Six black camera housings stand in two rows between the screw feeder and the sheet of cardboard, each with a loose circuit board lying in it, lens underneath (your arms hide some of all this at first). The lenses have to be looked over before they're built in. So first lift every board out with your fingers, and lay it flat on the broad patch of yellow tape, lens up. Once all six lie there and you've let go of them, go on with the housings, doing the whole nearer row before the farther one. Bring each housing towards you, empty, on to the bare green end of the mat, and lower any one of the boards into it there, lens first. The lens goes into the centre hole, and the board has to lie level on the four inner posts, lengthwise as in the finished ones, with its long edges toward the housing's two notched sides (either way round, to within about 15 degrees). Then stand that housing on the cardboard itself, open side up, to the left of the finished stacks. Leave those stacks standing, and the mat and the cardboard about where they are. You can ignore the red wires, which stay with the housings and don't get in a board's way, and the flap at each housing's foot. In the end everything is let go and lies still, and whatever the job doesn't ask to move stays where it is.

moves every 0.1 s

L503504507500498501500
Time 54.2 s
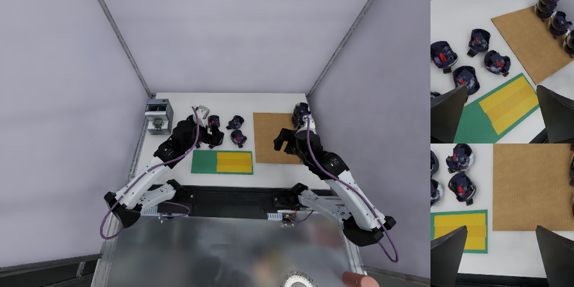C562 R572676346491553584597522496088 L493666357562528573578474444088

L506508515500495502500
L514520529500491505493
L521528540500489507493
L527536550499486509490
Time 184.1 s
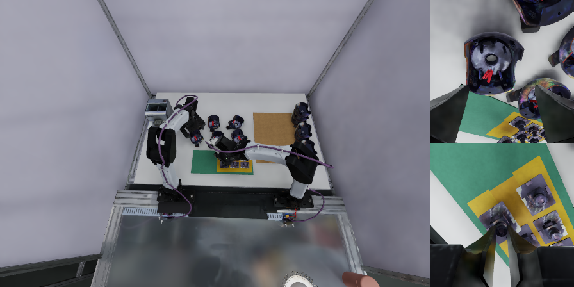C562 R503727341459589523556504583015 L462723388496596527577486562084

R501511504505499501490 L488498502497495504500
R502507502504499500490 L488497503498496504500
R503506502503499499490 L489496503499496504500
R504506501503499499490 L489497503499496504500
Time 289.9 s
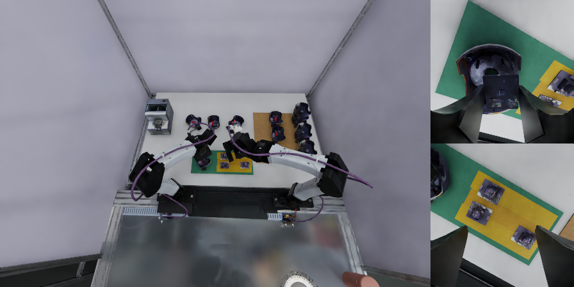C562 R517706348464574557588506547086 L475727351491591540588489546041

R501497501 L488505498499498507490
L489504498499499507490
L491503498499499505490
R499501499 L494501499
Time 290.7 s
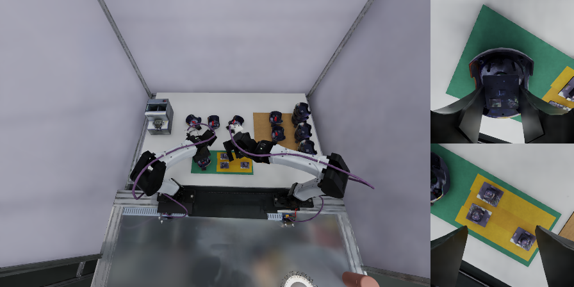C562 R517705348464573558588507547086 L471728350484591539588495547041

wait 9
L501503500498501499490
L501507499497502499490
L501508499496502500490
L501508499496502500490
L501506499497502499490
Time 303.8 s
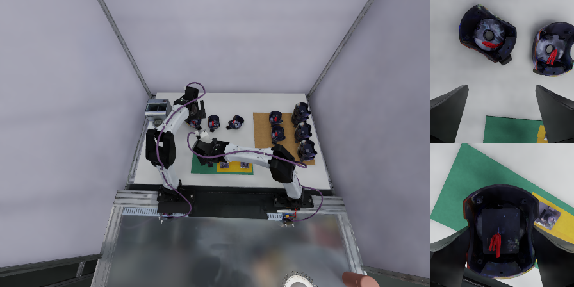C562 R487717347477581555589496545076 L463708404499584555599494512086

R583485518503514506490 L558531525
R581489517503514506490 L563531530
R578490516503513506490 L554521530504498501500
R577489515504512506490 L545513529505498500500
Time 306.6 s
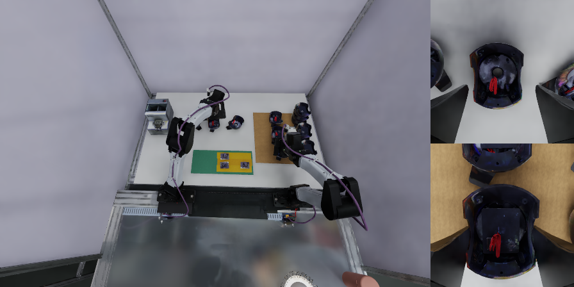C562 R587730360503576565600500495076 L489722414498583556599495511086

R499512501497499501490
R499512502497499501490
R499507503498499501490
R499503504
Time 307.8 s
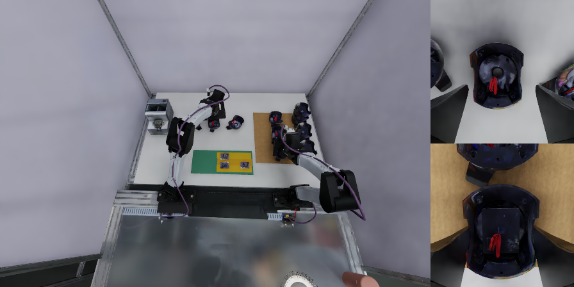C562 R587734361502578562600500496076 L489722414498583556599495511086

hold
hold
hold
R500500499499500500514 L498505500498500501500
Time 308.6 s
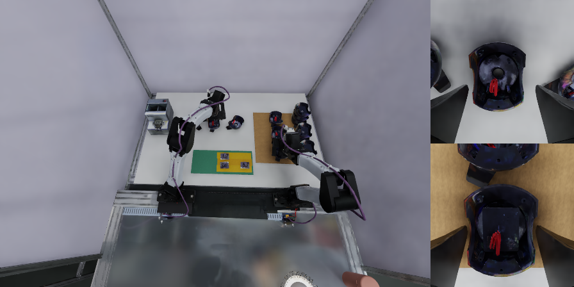C562 R587734361502578562600500496087 L489726414497584554599496511086

L497525501495500503500
L497516502497500502500
L498509503
L498506503
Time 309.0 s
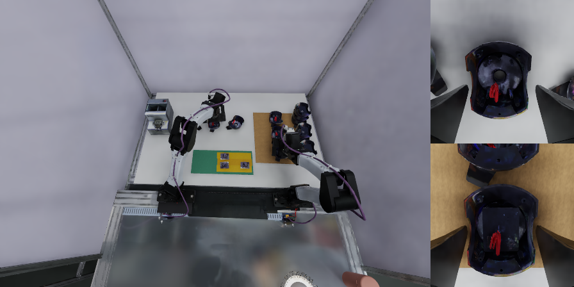C562 R587734361502578562600500496087 L489730414496586551599498511086

L498506504
L498506503
L498506503
L498506503
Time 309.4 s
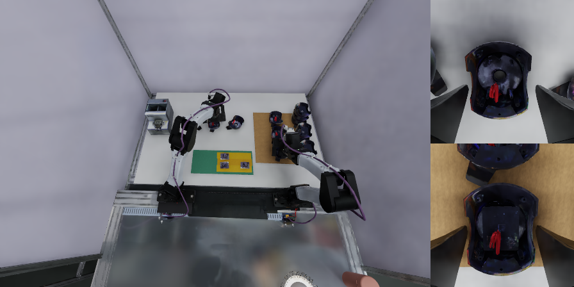C562 R587734361502579562600500496087 L489730414496586551599498511086

L498505503
L499507504498500501500
L499507503
L500508502498501501500
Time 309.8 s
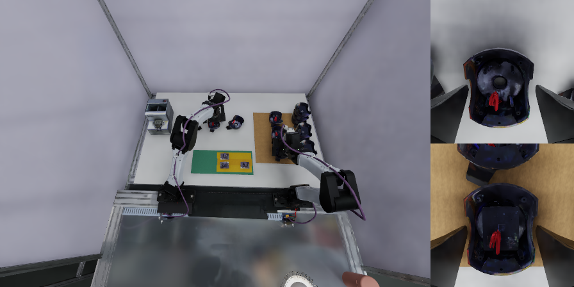C562 R587734361502579562600500496087 L489733415495586550599499512086

L499510498497501502500
L500508497497501501500
L500506498
L500502497
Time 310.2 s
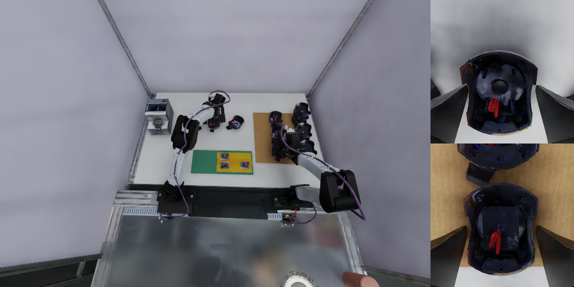C562 R587734361502579562600500496087 L489736415494587549599500512086

L500500497
L500500497
L500500497
L500500498
L500500498
L500500498
L499500498
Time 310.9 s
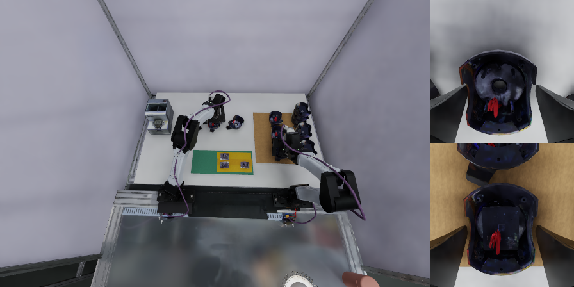C562 R587734361502579562600500496087 L489736415495587548599500512086

L499500498
hold
hold
hold
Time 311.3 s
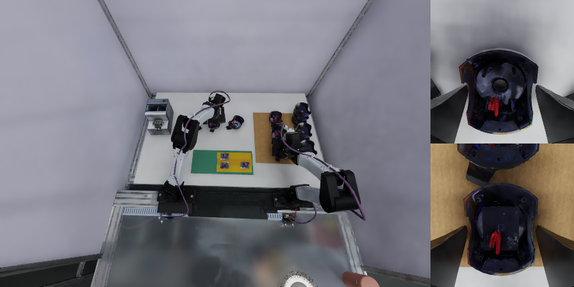C562 R587734361502579562600500496087 L489736415495588548599500511086

hold
hold
R500494500504500500500 L500499500500500500478
R500487500507500500500 L500499500500500500478
R500476498511500501500 L500499500500500500483
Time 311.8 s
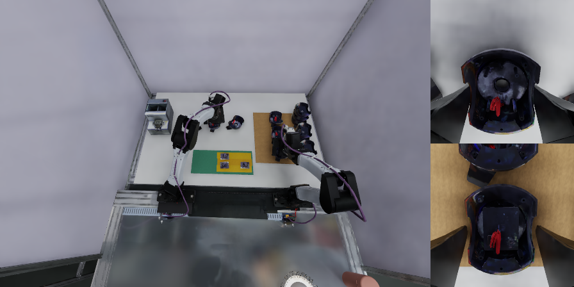C562 R587732361502577564600501496087 L489736414494588547599500511075

R501468495515500501500 L500499500501500500489
R498463491510499501500 L499492499500500501489
R497464486503498500500 L498485497499500501489
R475479480496488499489 L498468496
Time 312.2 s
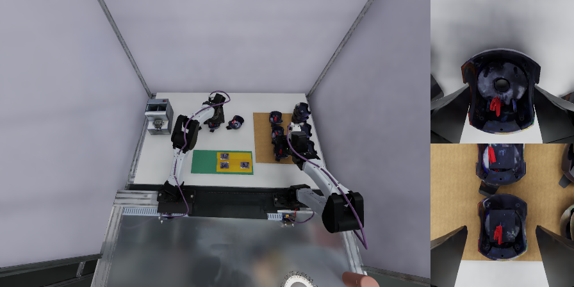C562 R587718362500567574600503497086 L488735414494588546599501511075

R454485478495478498489 L498453497499500501490
R433495472495468498480 L499440496501499500490
R425501468495463497487 L498432494503498500490
R423501469495462498479 L493447474503494499490
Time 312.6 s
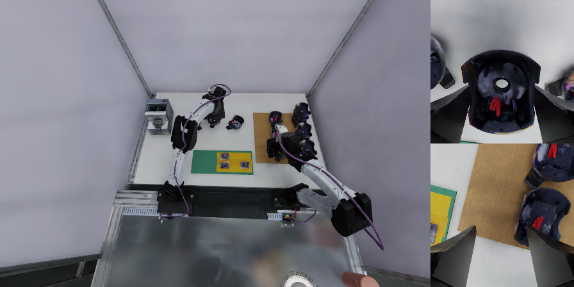C562 R568716354479570568596502528064 L489723414494589546599501511075

R422499471496462498487 L488459456504491499490
R424499473497463498480 L482474435504487499490
R427500474497465499489 L481485424503484500490
R440506479499474500490 L484493422505483500490
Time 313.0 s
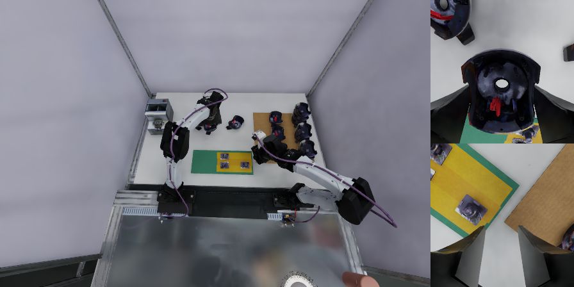C562 R545716346458574552579502561043 L483716395489590543598503520075

R450510485500483501500 L484496423505482500490
R464512491502491502500 L481499423506481500490
R474511494502496502500 L478499423506480500490
R483507497502499503500 L478500425506480500490
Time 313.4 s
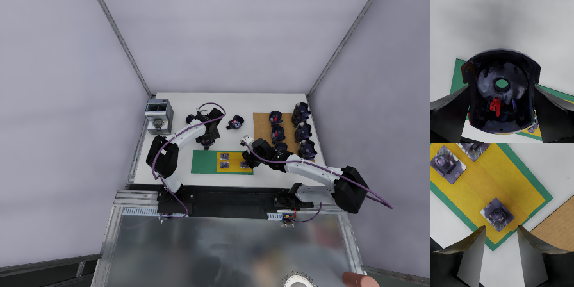C562 R535720342452576544570502571041 L479716370484589543595502532075

R489506498502501502500 L478502426505480500490
R494506499 L481512441505482499490
R497505498 L483522454506485498490
R499505498 L486532474506488498490
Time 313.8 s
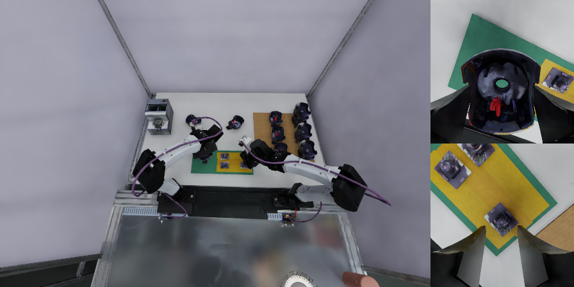C562 R533721342451575545570502572041 L475719351481588543591499542075

R500505498 L490536488507491498490
R500505498 L495530499507494497490
R500505498 L497524503508496498490
R500505497 L498515503507497499490
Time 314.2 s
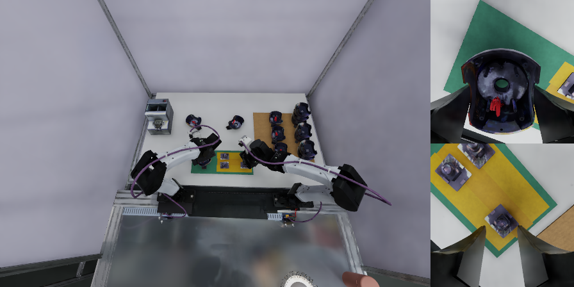C562 R533721342451574546570502571041 L474728349481588543589496546075

R502505497 L497511502505497500490
R502503498 L496507501504498501490
L495506499504498502490
L493507498503498503490
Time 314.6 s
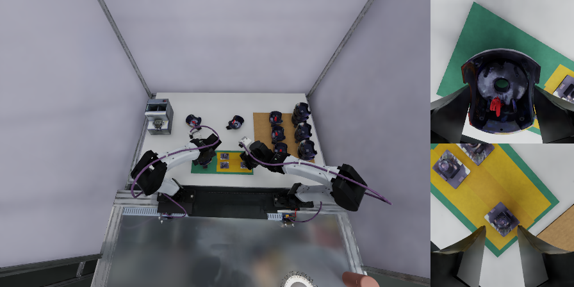C562 R533722341452575546571502571041 L475729350483587545588493547075

L492507497502498503490
L492509497501498504490
L492512497500498506490
L493514497498498506490
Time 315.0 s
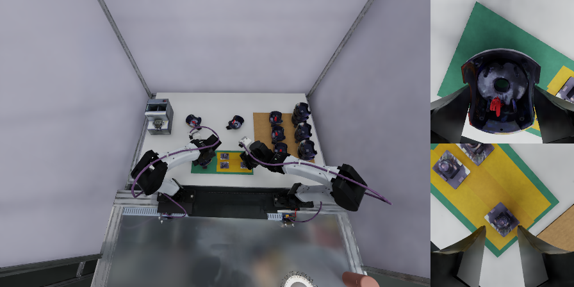C562 R533722341452575546571502570041 L474730349481587545588495547075

L495514498498499507490
L496512499498499505490
L497508500500499504490
L498504501501499503490
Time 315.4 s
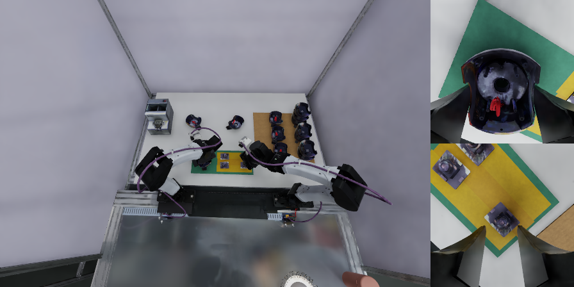C562 R533722341452575546571502570041 L473733349478588542588500547075

L498502501
L498501501
L498501501
L498501501
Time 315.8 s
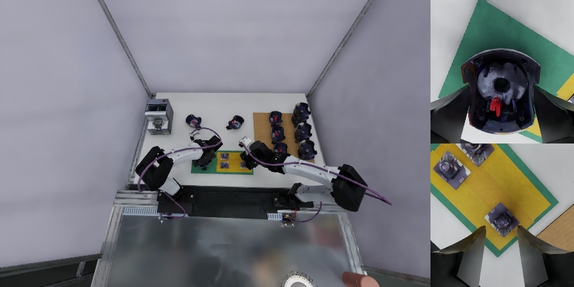C562 R533722341452574546571502570041 L473734349477588542588501547075

L498501501
hold
hold
hold
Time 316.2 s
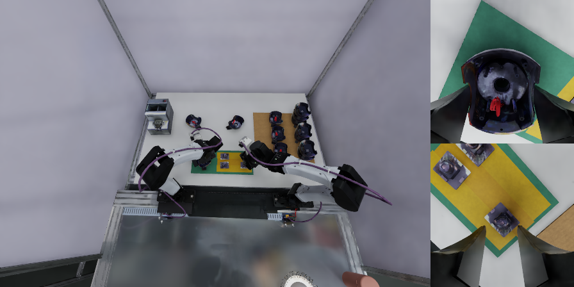C562 R533722341452574546571502570041 L473734349475587543588501548075

hold
hold
R499508501498500498500 L500500499499500500514
R498515502496500495500 L500500499499500500513
